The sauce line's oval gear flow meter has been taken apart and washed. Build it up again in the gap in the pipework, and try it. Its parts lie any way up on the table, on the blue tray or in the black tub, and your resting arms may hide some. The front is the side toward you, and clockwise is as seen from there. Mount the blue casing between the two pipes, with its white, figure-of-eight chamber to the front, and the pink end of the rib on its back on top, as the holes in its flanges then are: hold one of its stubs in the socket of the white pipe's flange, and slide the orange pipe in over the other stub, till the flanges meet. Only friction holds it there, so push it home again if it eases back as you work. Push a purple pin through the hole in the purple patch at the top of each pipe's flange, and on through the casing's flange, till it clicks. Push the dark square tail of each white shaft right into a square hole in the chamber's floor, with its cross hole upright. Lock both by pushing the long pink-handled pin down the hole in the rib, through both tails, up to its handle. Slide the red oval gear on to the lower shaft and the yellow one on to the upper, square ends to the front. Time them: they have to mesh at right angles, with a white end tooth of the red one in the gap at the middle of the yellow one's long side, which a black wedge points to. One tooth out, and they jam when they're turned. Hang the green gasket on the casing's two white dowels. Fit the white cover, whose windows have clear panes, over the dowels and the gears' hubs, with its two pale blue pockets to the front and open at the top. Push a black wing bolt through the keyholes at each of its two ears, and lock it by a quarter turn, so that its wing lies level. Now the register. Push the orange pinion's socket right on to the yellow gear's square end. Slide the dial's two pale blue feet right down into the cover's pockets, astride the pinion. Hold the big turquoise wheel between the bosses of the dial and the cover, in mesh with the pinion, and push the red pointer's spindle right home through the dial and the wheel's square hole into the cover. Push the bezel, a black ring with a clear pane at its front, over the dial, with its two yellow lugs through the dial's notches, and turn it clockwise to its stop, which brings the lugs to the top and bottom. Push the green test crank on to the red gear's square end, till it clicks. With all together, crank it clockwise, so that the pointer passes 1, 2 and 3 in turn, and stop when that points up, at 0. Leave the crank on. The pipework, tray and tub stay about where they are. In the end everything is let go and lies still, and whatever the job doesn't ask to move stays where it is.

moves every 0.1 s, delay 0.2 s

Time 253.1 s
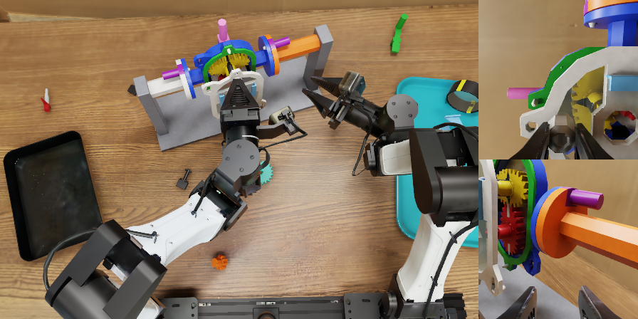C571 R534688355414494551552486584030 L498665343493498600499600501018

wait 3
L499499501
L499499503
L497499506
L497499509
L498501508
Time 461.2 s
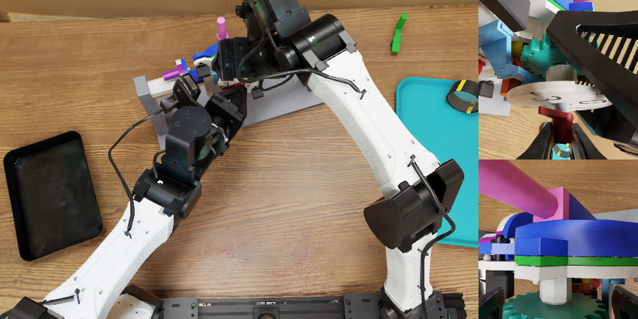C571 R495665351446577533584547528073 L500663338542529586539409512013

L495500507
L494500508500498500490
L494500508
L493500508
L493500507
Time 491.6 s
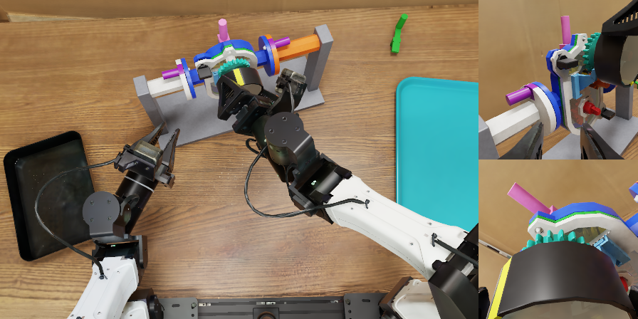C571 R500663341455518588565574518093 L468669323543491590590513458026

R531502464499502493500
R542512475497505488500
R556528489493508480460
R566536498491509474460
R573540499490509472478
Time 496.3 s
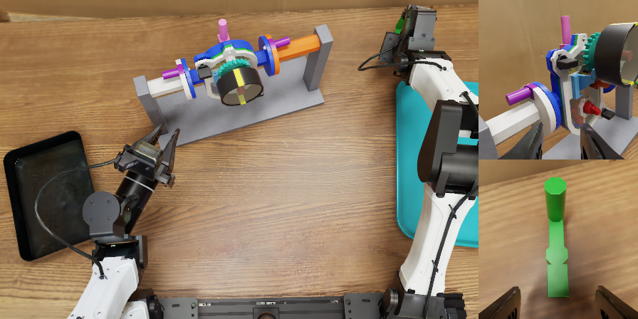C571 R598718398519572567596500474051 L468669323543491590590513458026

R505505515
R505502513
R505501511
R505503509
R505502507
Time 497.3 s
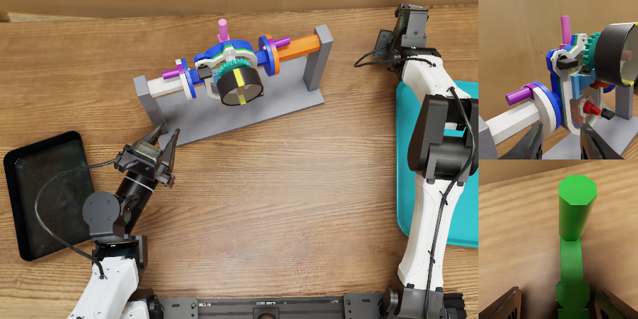C571 R598726407517571569597501476051 L468669323543491590590513458026

R505498501
R505497501
R505497501
R505498501
R505499500
R504500500
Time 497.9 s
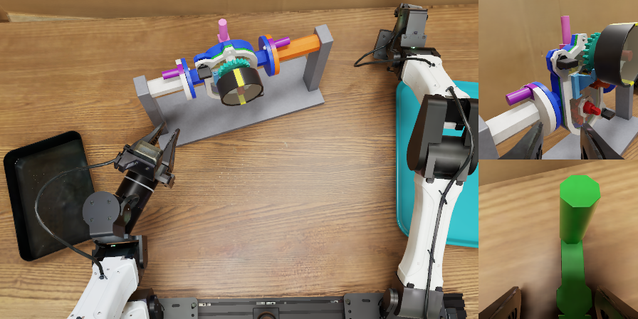C571 R598726407517571569597501476051 L468669323543491590590513458026

hold
hold
hold
hold
R500500499500499500460
R502500499500499500460
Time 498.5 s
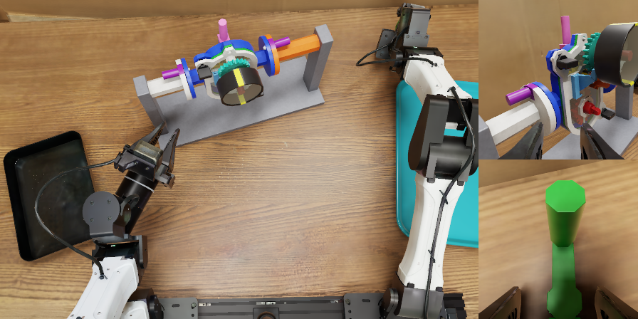C571 R599726407517571569597501475051 L468669323543491590590513458026

R502500499500499500480
R501500499500500500490
R500497498500500500490
R499493498500500500490
R495481494500499499490
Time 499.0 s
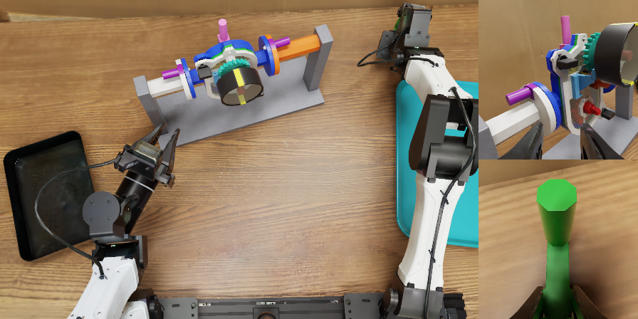C571 R599726407516571569597501476020 L468669323543491590590513458026

R492468491500498499490
R482459481502491496490
R475450475506485493490
R465446469510478489490
R456446465512473486490
R450455456512470484490
R448464449511468483490
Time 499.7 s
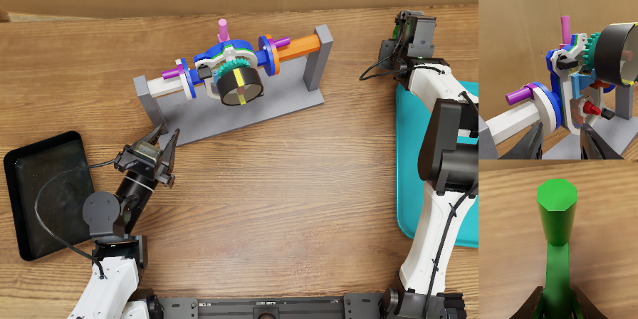C571 R595719397512569571599494489020 L468669323543491590590513458026

R452472439511469482490
R454474435512469482490
R455476429513470481490
R456478426514470480490
R458483423515471480490
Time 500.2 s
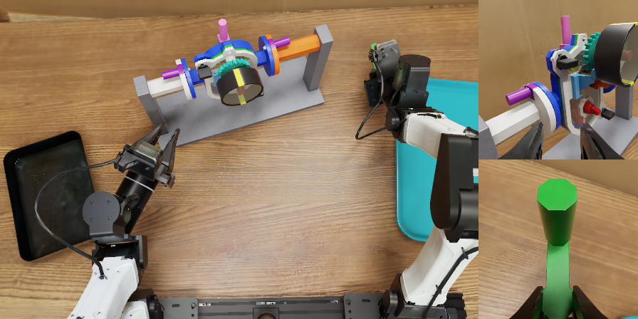C571 R579711374496557582594474523020 L468669323543491590590513458026

R460487422515471480490
R454486441517469481490
R447483460520467481490
R434477484524464481490
R425475496525462481490
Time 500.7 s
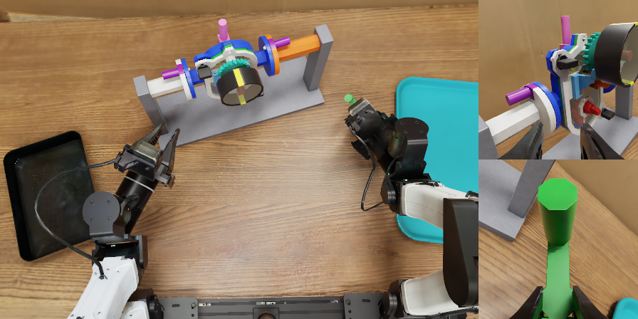C571 R564706347477543587571446545020 L468669323543491590590513458026

R420477500527461482490
R419478500529461483490
R419476494533462484490
R420478487534463485490
R422483478536465486490
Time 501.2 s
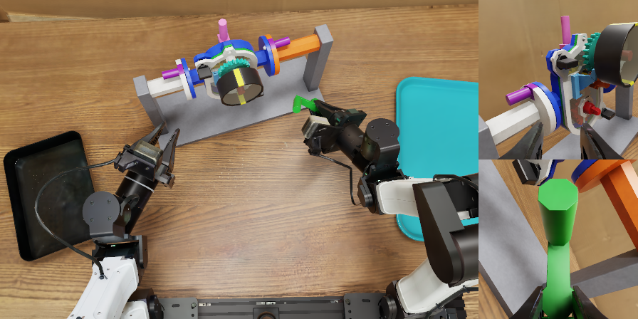C571 R536697349443521579533417546020 L468669323543491590590513458026

R424485473537466487490
R433489475534470489490
R442490479530474492490
R461490489521483495490
R475492496513489497490
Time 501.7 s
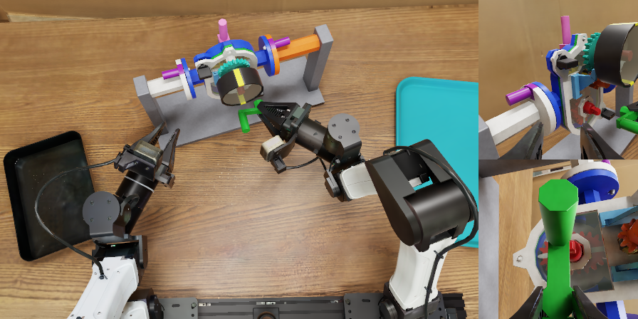C571 R506692344415502553505401512020 L468669323543491590590513458026

R487492498508494499490
R492496496504497500490
R495498494
R496498494
R495496494
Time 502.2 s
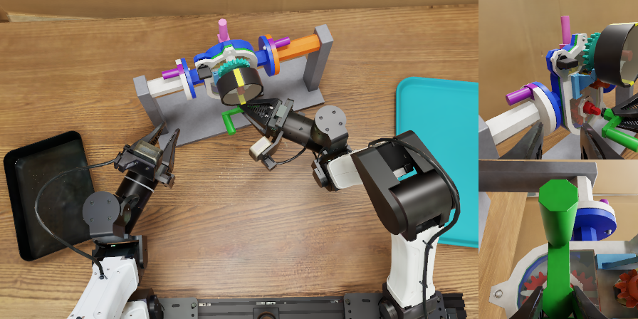C571 R499691344410498543501400498020 L468669323543491590590513458026

R495496494
R496497494
R498497495
R500498497
R500499498
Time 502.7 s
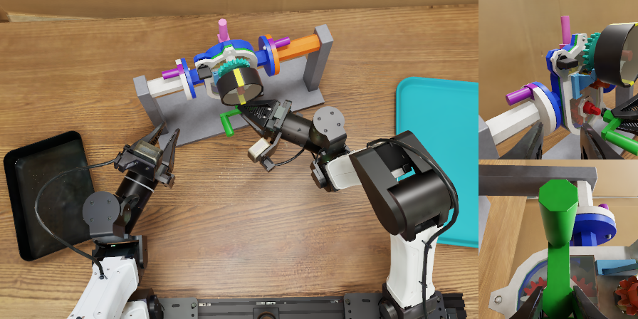C571 R498691344409498542501400497020 L468669323543491590590513458026

R500499498
R501499498
R501499498
R501498499
R500497500
R500497500
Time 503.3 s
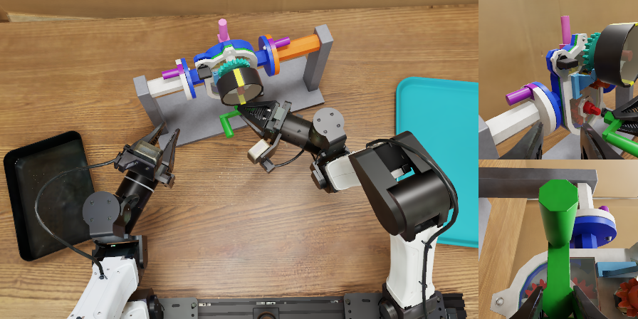C571 R498691343409498542501400497020 L468669323543491590590513458026

R500497500
R500497500
R500497501
R500496503
R499496506
R498495509500501501490
R498495509
R497495510
R497497510
R498497509
R498499507
R498500506
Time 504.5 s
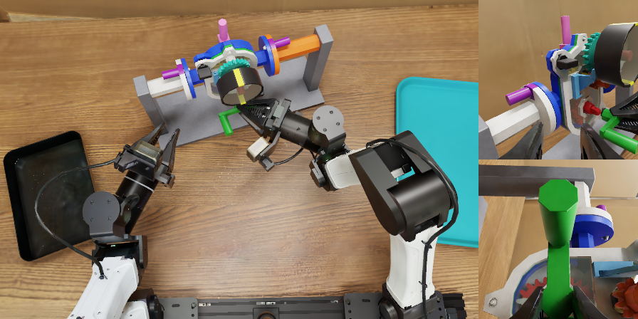C571 R498690344409497542502400496020 L468669323543491590590513458026

R499500506
R499500506
R499500505
R499502504
R500503503
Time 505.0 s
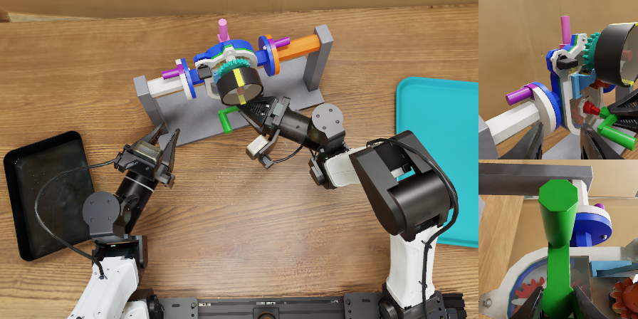C571 R497689345409496542502400496020 L468669323543491590590513458026

R500504502
R501505501
R501505501
R501505501
R501505501
R501503501
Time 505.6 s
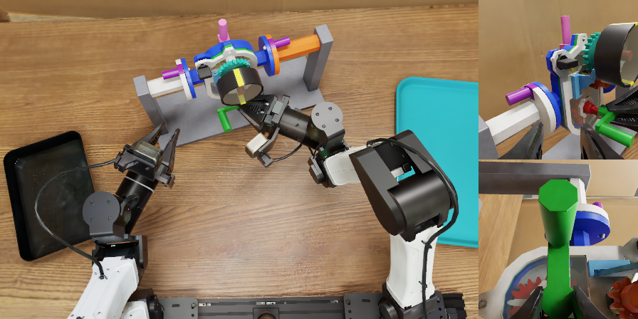C571 R497688345409496542503400496020 L468669323543491590590513458026

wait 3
R501501502500502500490
R501502503
R501502502
hold
hold
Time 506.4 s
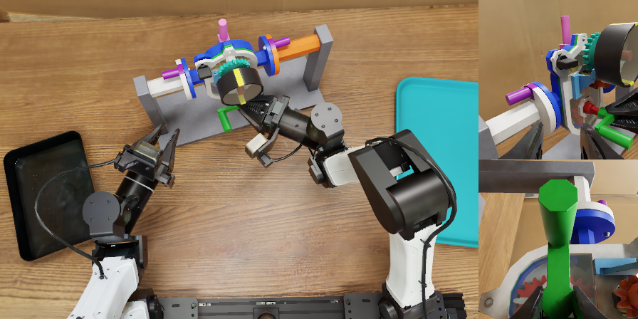C571 R497689346410497543502400497020 L468669323543491590590513458026

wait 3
R499500500500501500490
R499499501
R499499501500502500490
R498499501500502500490
R497499502499503500490
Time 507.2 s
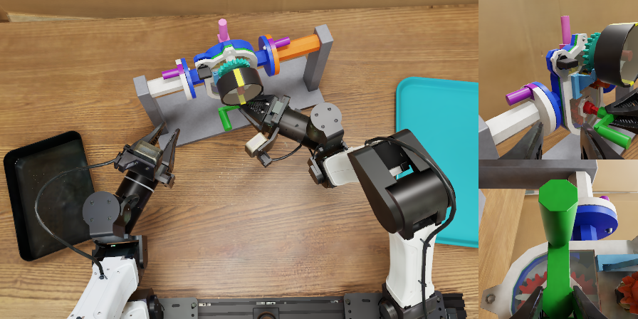C571 R497690347410497544502400497020 L468669323543491590590513458026

R498499502499503500490
R498499502500503500490
R498498503500503500490
R498499503499503500490
R499498503500503501490
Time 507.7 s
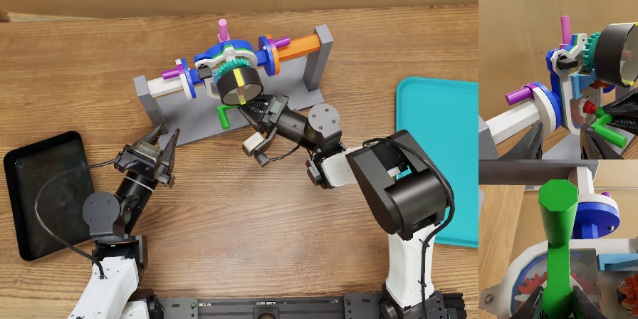C571 R497690347412497547502400497020 L468669323543491590590513458026

R499498502
R499499502
hold
hold
hold
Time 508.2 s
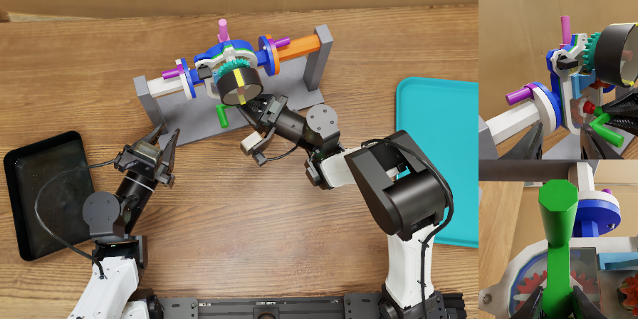C571 R496690348413497549502400497020 L468669323543491590590513458026

R501499503
R503499506
R503498510501501500490
R502497513
R502497513
R503497513501502500490
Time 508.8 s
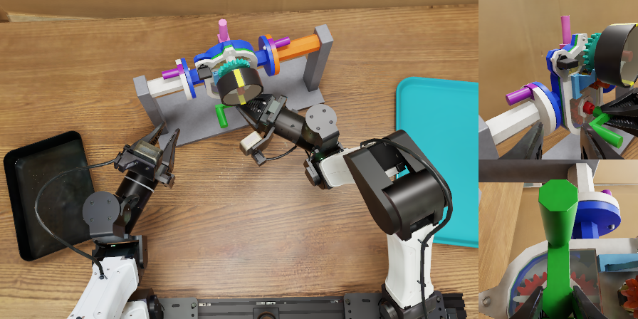C571 R496690348413496548503400497020 L468669323543491590590513458026

R505496514501503500490
R506496515501504500490
R508495515501505500490
R509496514501505500490
R509496514501505500490
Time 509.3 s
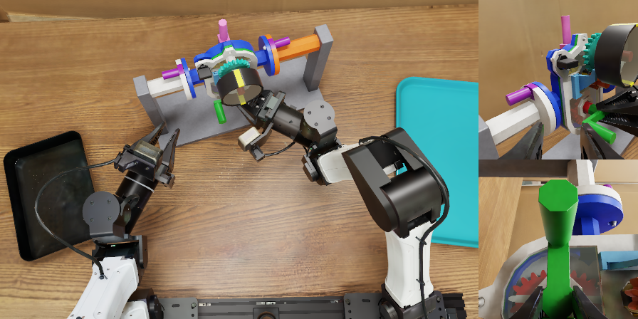C571 R495689350413496549503400497020 L468669323543491590590513458026

R508496514501505500490
R508496514501505500490
R509495514501505500490
R509496514501505500490
R509496514501505500490
R508496514501505500490
R508495514502505500490
R508495514502505500490
R508496514501506500490
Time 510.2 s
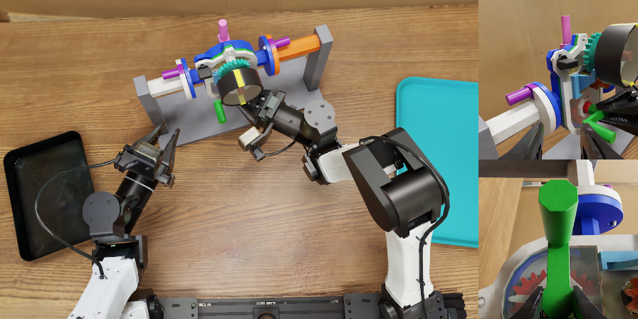C571 R495689350413496548503400497020 L468669323543491590590513458026

R508496514501506500490
R508496514502506500490
R508496514502506500490
R503498506501502500523
R497500498500499500523
R497501496499498500515
R498504493499497500500
R503504494 L505501504499498499500
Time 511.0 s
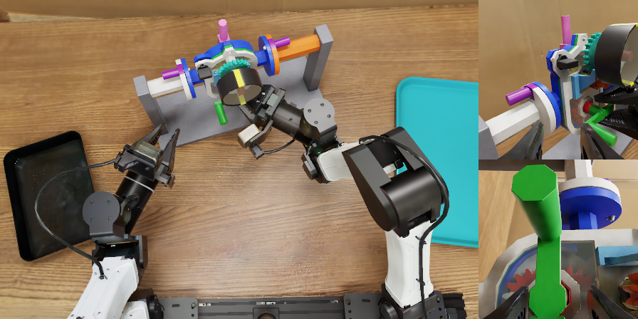C571 R496688352414495550503400496041 L468669323543491590590513458026

R507504494499498499500 L510503508497495497500
R513505489 L518508515493489495513
R519506484498498499500 L520511520491483493513
R528505477499497499500 L520511520491477493507
R533500472500496500500 L517511517491472494500
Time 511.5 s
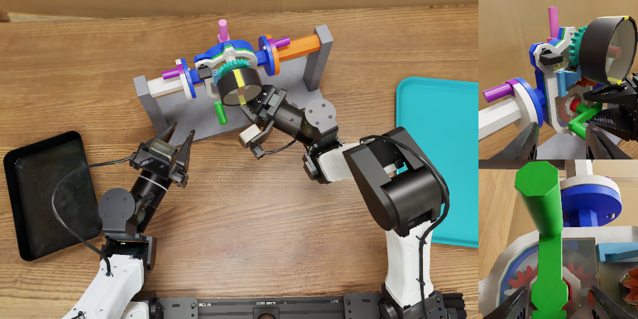C571 R497690351414496551503400497042 L476672324543495590590509457035

R540490473500495501500 L515511508492469496500
R545483476500494501500 L512512500493467497500
R550477491501492501515 L506514500495464498500
R551474503502489500515 L499516502497461498500
R549476514502485498507 L492519509500459497500
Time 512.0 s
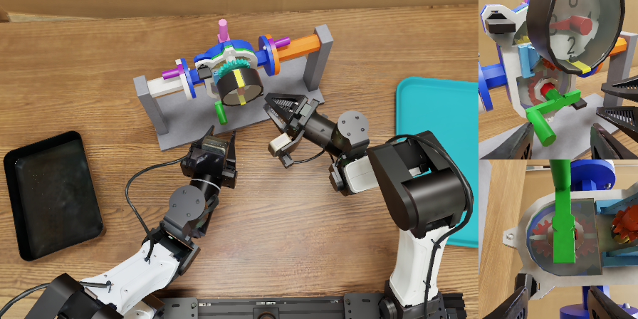C571 R515691348417497555503400499046 L492680325523507597597503476039

R544474520503482497500 L488522513502458496500
R519476514505481497500 L486521510502464497500
R497486506504482497500 L487516504502472497500
R475500500501485498500 L488505500503481497500
R465505500500489498500 L492499500503488497500
